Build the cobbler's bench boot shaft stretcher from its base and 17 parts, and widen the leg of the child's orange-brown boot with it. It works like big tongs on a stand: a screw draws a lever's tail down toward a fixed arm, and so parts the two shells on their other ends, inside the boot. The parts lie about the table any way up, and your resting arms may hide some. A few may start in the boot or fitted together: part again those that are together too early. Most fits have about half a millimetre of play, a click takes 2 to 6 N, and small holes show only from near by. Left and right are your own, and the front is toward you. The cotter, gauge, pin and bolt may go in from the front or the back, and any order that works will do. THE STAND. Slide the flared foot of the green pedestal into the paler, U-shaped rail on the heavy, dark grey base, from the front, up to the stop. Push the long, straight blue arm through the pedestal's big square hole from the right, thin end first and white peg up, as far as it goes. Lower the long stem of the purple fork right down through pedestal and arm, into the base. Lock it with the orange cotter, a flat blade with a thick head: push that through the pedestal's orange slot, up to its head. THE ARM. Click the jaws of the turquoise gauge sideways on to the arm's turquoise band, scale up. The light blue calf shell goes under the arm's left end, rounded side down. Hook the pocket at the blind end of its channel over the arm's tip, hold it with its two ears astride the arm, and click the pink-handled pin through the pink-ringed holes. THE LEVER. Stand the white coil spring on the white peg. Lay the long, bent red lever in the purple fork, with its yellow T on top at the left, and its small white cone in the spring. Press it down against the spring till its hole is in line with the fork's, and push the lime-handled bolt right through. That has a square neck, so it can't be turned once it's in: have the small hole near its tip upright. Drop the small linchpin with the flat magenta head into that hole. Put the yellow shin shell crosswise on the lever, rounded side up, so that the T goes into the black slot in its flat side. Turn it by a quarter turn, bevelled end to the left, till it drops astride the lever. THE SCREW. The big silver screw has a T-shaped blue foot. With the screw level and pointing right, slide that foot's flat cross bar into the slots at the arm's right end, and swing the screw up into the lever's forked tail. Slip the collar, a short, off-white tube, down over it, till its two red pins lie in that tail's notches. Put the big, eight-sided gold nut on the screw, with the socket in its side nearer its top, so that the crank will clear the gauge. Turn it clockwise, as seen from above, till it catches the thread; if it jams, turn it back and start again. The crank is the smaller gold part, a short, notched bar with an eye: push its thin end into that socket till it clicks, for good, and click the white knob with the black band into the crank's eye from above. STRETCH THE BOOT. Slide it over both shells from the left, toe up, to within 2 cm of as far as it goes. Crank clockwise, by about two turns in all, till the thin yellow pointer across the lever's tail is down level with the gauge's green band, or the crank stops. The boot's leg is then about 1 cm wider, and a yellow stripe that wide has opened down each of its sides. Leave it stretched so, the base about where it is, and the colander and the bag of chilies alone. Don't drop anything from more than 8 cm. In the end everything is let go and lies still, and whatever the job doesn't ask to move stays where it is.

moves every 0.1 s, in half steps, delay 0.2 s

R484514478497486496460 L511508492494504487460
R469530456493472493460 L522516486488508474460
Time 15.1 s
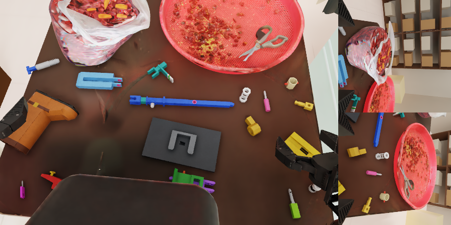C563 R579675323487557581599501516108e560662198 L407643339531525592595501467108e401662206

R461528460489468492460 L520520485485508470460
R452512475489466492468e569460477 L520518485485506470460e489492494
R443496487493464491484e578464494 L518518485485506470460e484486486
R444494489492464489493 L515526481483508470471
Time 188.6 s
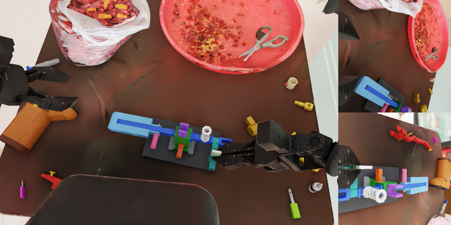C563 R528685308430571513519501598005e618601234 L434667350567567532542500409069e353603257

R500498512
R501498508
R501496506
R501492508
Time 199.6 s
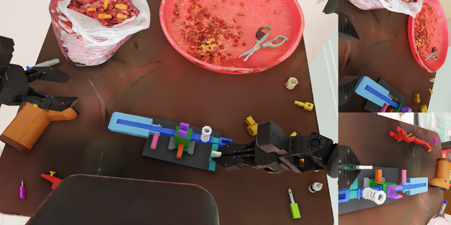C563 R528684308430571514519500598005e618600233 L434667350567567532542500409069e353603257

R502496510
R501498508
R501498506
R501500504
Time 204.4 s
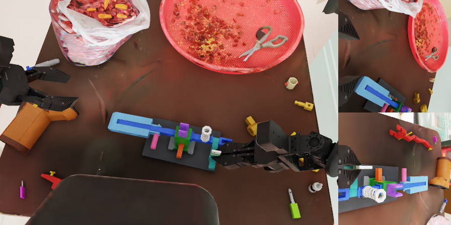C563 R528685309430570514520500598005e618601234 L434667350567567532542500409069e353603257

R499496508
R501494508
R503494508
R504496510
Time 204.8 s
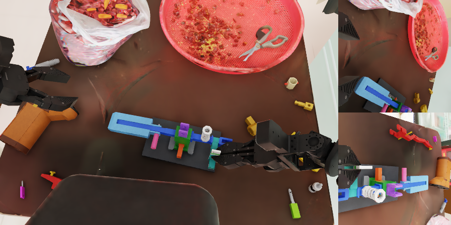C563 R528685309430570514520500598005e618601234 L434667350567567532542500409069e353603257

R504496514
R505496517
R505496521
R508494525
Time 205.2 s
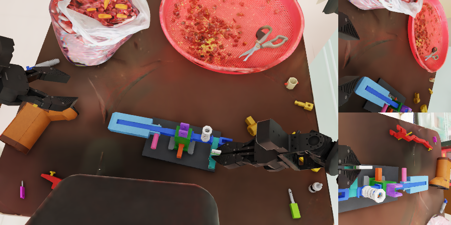C563 R528685309430570513519501598005e618601234 L434667350567567532542500409069e353603257

R509494529504504499496
R509494533506504499496
R500500500500500500496
hold
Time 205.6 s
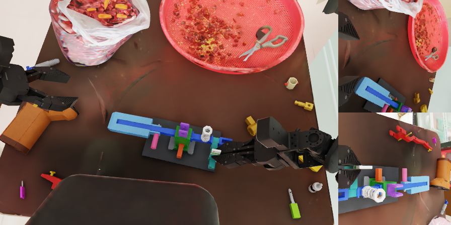C563 R528685309429570511518503598005e618602235 L434667350567567532542500409069e353603257

R501500504
R501500504
R501500504
R502496500
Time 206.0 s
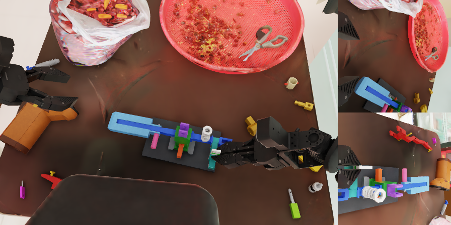C563 R528685309429570511518503598005e618602235 L434667350567567532542500409069e353603257

R501494496504500499496
R501494492506500499496
R499496494
R499498494
hold
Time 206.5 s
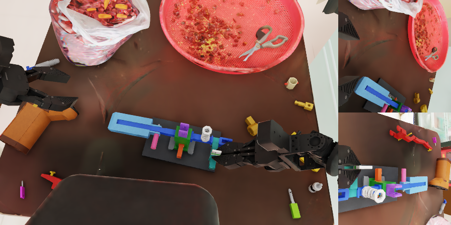C563 R528684309430570513519500598005e618601234 L434667350567567532542500409069e353603257

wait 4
R498498498500502498496
R498498502
R501494508
R501496508
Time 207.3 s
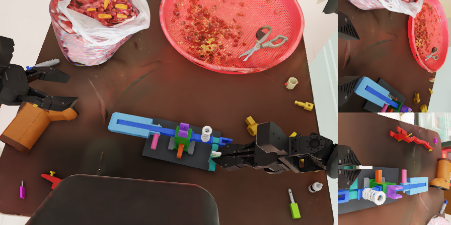C563 R528684308430570514519500598005e618600233 L434667350567567532542500409069e353603257

R501498506
R501502504
R503502504
R501502504
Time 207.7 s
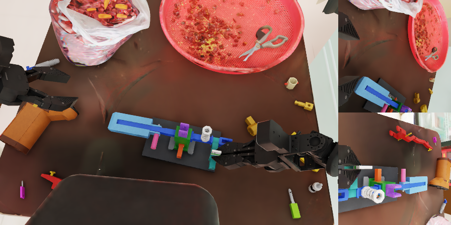C563 R528684309430571514519500598005e618600234 L434667350567567532542500409069e353603257

R498504502
R498502502
R498500502
R503498504
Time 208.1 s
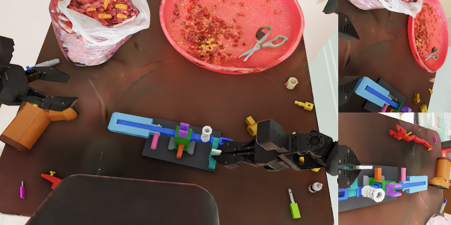C563 R528684309430570514519500598005e618601234 L434667350567567532542500409069e353603257

R503496504
R503498504
R503500504
R503500506
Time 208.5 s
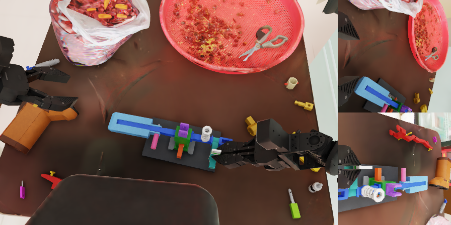C563 R528684309430570514519500598005e618601234 L434667350567567532542500409069e353603257

R501500504
R501500508
R502500510
R502498512
R502498514
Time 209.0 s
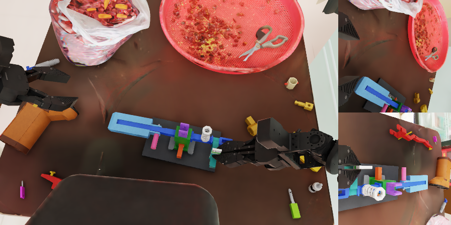C563 R528684310430570514519500598005e618601234 L434667350567567532542500409069e353603257

R503498520
R506498523
R506498527
R500500500500500500496
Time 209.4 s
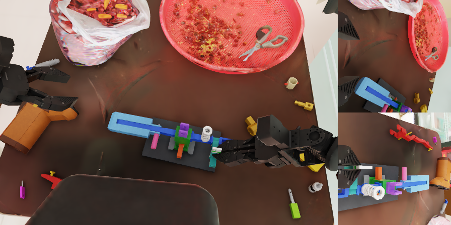C563 R528684310430571512518502598005e618602235 L434667350567567532542500409069e353603257

hold
hold
hold
hold
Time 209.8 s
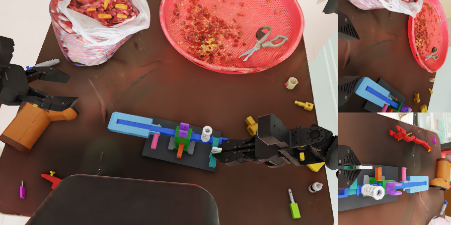C563 R528684310430570511518502598005e618602236 L434667350567567532542500409069e353603257

R500502498
R499502494504502501496
R499502492
R499502492
R499502496
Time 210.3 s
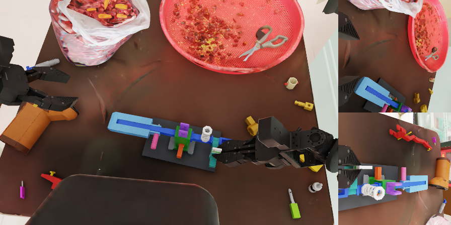C563 R528684310429570513518500598005e618601235 L434667350567567532542500409069e353603257

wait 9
R498500500
R498498500502502498496
R499498504
R501496506
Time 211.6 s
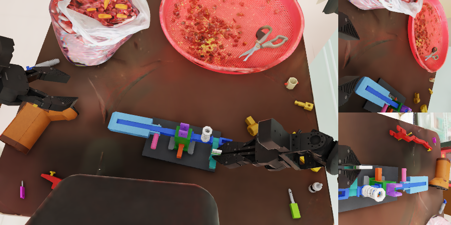C563 R528685309430570513519500598005e618601234 L434667350567567532542500409069e353603257

R502498510
R502498512
R502498514
R502496516
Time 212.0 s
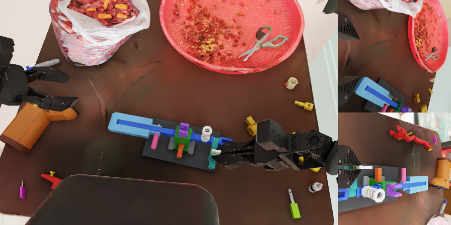C563 R528685309430570513519500598005e618601234 L434667350567567532542500409069e353603257

R505496519
R506496523
R500500500500500500496
hold
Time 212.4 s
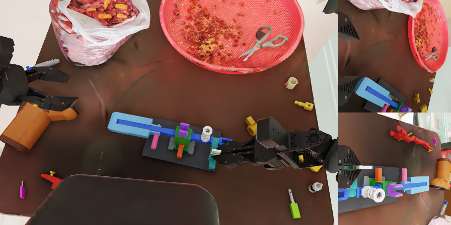C563 R528685309430570511518502598005e618602235 L434667350567567532542500409069e353603257

hold
hold
hold
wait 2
R500498498
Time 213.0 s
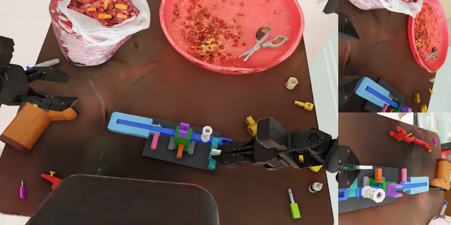C563 R528685309430570511518502598005e618602235 L434667350567567532542500409069e353603257

R499496494504502499496
R498496490
R496498488
R497500494
R497500496
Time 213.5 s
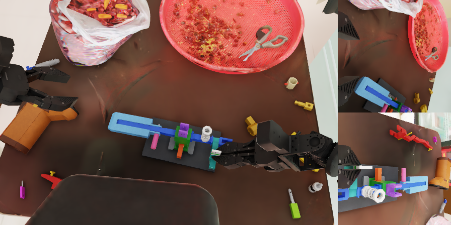C563 R528684309430570514519500598005e618600234 L434667350567567532542500409069e353603257

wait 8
R502500500
R502498502
R503498506
R506498509
R504498512
